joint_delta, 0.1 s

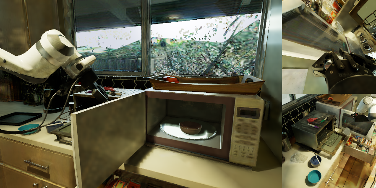R joints -125 37 126 -131 -70 115 82, 530 -184 271, 36 -48 -80, 79 61 -2, 30. Camera 32 -610 437, 86 48 -18, 49 -87 -1

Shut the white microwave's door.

R477552438506452560402499
